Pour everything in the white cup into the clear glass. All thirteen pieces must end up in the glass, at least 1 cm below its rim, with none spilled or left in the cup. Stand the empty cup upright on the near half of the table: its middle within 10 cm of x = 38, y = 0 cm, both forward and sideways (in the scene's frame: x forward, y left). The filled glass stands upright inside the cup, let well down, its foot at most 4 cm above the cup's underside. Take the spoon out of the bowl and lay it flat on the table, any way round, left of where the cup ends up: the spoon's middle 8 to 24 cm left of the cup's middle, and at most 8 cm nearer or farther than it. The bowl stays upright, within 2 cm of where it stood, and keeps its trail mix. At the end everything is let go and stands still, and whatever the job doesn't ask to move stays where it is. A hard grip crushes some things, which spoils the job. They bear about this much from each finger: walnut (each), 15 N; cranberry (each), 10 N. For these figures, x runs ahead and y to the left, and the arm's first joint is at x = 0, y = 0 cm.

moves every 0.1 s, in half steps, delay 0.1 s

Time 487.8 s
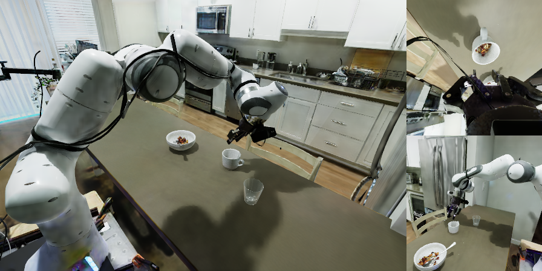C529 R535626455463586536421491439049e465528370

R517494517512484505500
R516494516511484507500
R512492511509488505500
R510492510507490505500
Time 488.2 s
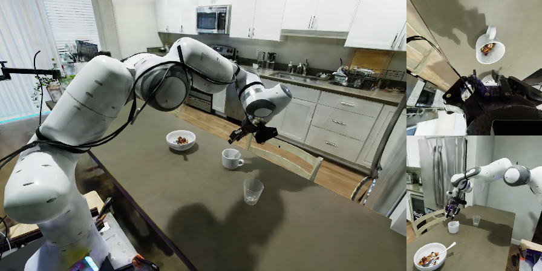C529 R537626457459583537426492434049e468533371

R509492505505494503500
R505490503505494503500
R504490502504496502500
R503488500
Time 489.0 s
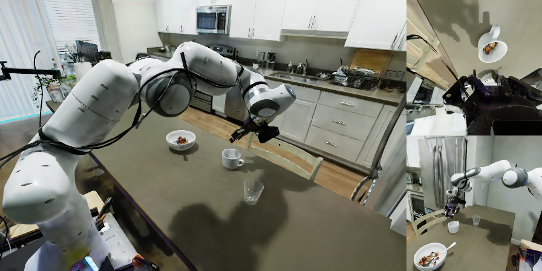C529 R538625458456582538428493431049e470536371

hold
hold
hold
hold
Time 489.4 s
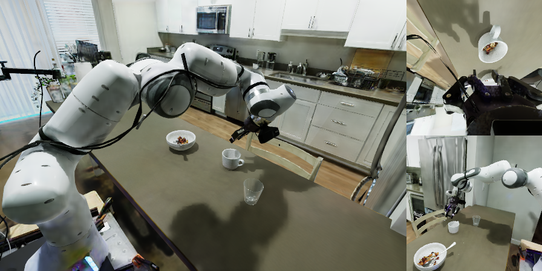C529 R538625458456582538428493431049e471536371

hold
R502508499
R503518497
R509540495
R512560493
R515556496
R519558498
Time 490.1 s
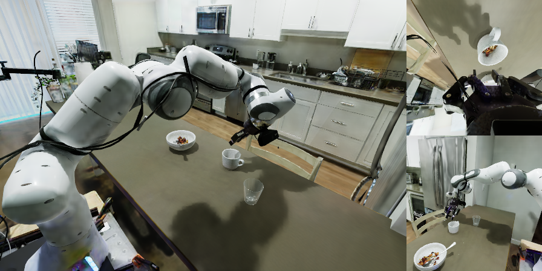C529 R537629457455581537429492430049e472538371

R518552500
R520546502
R517542502
R517530502
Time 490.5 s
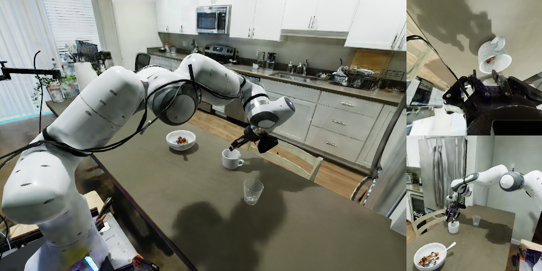C529 R538637456454581537429491430049e474541372

R515526503
R515522503
R514524504
R513526503
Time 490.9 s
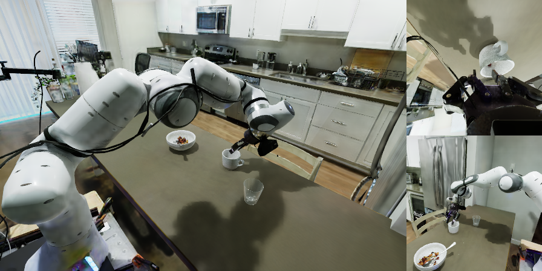C529 R539640456454581537429491430049e474543372

R513524503
R511520504
R511518504
R511514504
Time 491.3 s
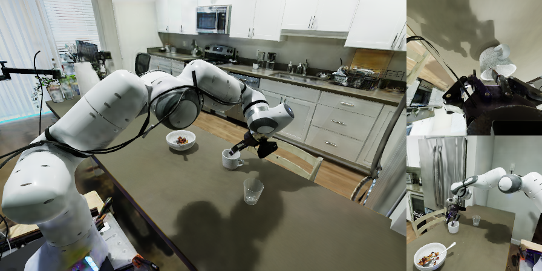C529 R539642456454581537429491430049e475544372

R512510505
R512508505
R511508504
R511508504
R509508505
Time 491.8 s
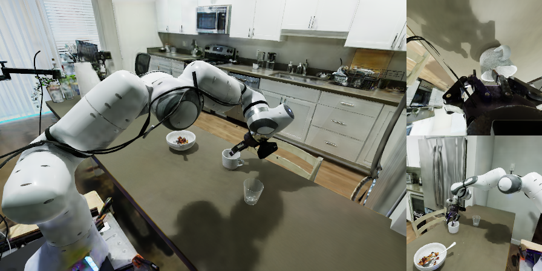C529 R539643456455581537429492430049e475545373

R508506504
R504504502
hold
hold
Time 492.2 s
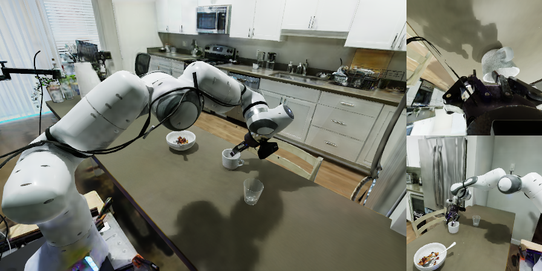C529 R540644456456582537428493431049e475545373

hold
hold
R497500500500500500460
R497500500500500500460
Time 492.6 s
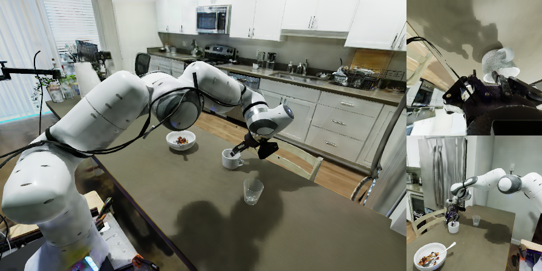C529 R540644456456582537428493431048e475545373

R497500500500500500460
R499500498500500500462
R499500498500500500472
R499500498500500500482
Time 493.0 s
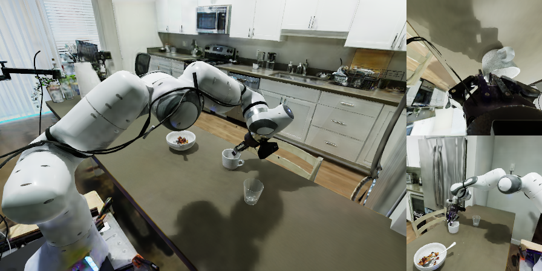C529 R540644457457582538428493431014e475545373

R499500498498500501491
R499500498498500501491
R499500498498500501491
hold
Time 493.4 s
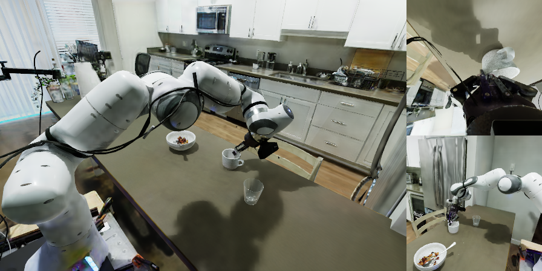C529 R540644457457582537428493431009e475545373

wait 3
R497492497
R497482497
R501458486496502498491
R502432475493504495491
R509402448485508489491
R510380424479512484491
R511376400472514479491
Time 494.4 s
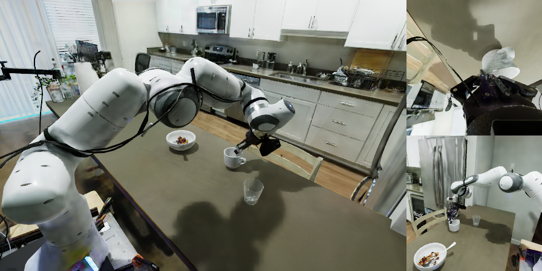C529 R543639454460585535427494432009e473541372

R507382386467518476491
R501404385466518474491
R498426398468518474491
R495444416472516476491
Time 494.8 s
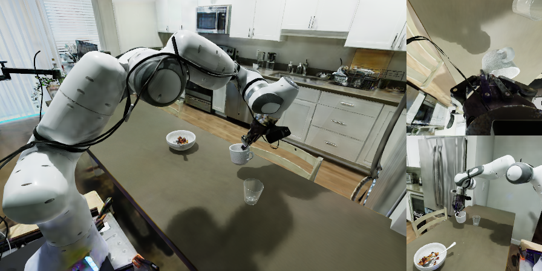C529 R547624438472593522422492437009e466528368

R493462444482512484491
R493468454486510486491
R497470461489510486491
R499470462489510486491
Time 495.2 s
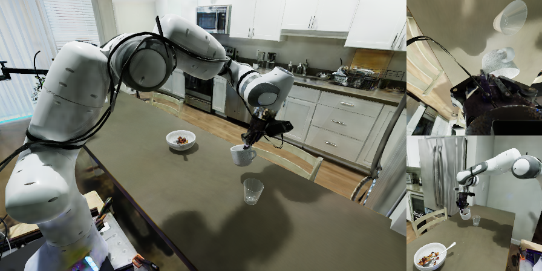C529 R547620429480597513419491441009e460521366

R499468467490510488491
R498468473493508488491
R499468477494508489491
R499472483495506491491
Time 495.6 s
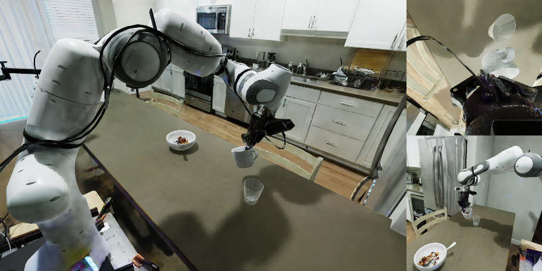C529 R548619425485599507418491444009e457518365

R497472484495506491491
R500474484495506491491
R499472483495508491491
R499474486498506491491
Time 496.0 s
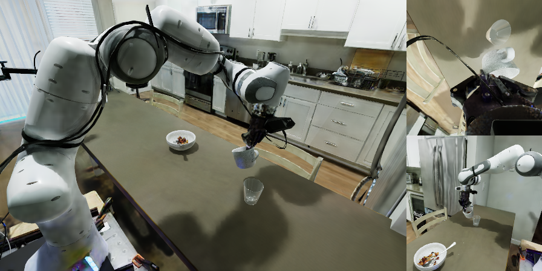C529 R548618422487599504417491445009e456517365

R498476491499506493491
R498478494501504494491
R497478497501504494491
R499478498502504496491
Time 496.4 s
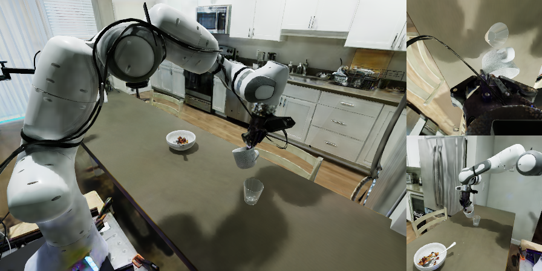C529 R548617421488599503416492446009e455516365

R499478498502504496491
R497480500502504496491
R496486501
R496494501
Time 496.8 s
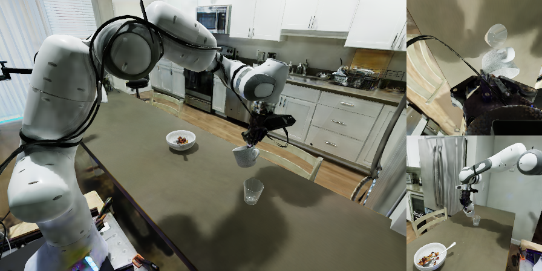C529 R549615421490599503416493447009e454515364

hold
R500504500
R501504502
R503504503
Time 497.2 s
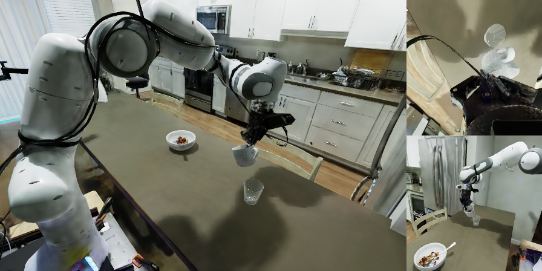C529 R548614420491600503415494447009e453514364

R502502506
R502500506
R502502506
R504502505
R503502503
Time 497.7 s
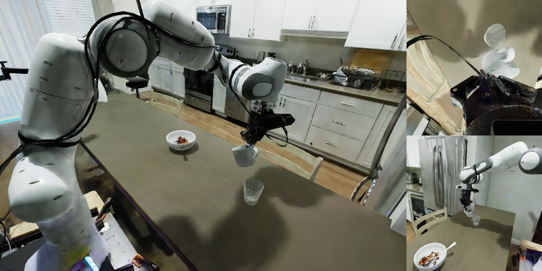C529 R548614421491599504415494447009e453514364

R503502503
R504502502
R508502491496500498491
R513502481493500495491
R526504453483500488491
R534504425472498482491
R530506429473498483491
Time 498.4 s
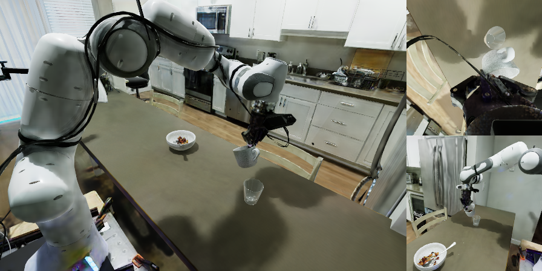C529 R550615418493600501415494448009e453514364

R527506423471500480491
R527504416468500480491
R525502417468500480491
R526504412462500477491
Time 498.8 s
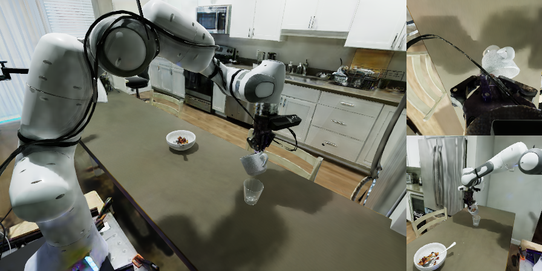C529 R555616408501599488415495448009e452514364

R527506407459500472491
R525514417453500469491
R521520428452498467491
R517528445452498467491
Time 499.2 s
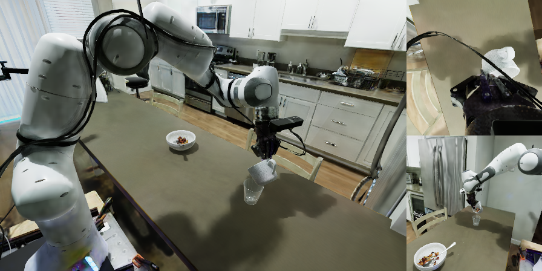C529 R560618396514594468414495450009e452514366

R520532455452498467491
R519530466452498467491
R518526475451498465491
R513514484451498465491
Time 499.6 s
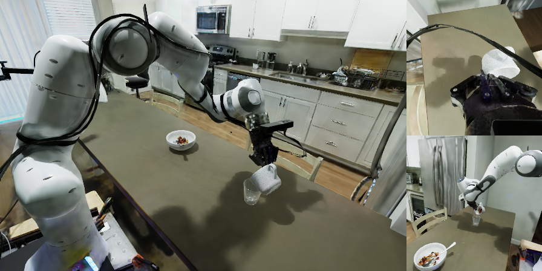C529 R562623390527581448413497450009e451516371

R505502491451498465491
R501490494453500469491
R500482497455502470491
R505476496458502475491
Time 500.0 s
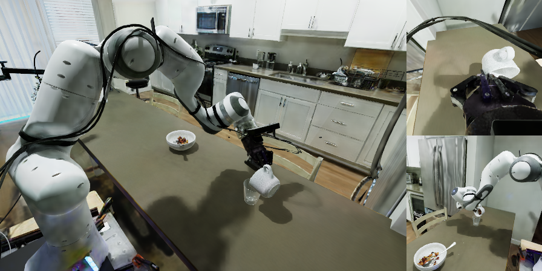C529 R562627390539564434414500450009e450521379

R509474495461502475491
R512476495464500475491
R513476497465500477491
R512476498467500478491
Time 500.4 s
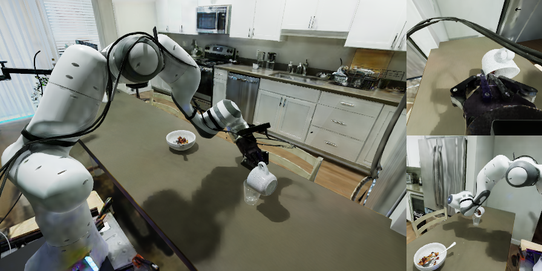C529 R560627391544550425413501450009e449526386

R510474500468500480491
R511474501471500480491
R511472501471500480491
R511472501469500479491
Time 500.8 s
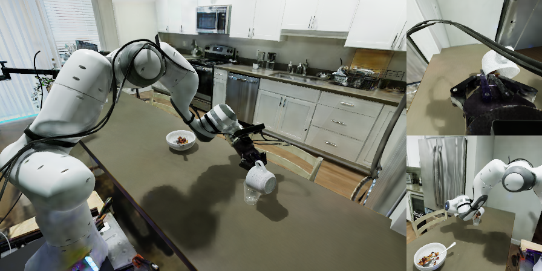C529 R560627392547538420414501450009e449530390

R510474502468500477491
R508474504468500477491
R507476505467500478491
R509476505471500480491
